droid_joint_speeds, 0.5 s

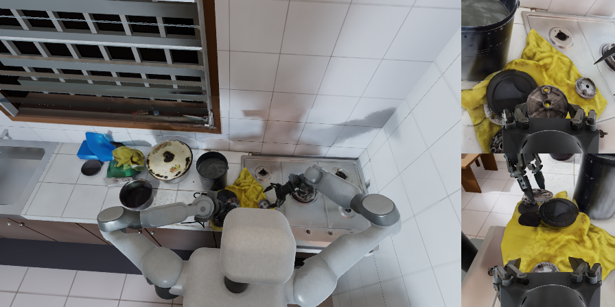R joints 50 38 -113 89 60 11 -54, 440 -139 96, -12 66 -74, 98 18 0, 88. L joints -3 -35 55 -127 -125 18 -56, 399 35 103, 44 -40 -81, -24 -91 33, 75. Camera -112 8 1351, 55 4 -83, 6 -100 0

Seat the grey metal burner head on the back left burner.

[-0.18, -0.17, 0.07, -0.04, 0.31, 0.23, -0.05, 0.00, 0.21, 0.35, -0.11, 0.09, -0.05, -0.06, 0.95, 0.62]
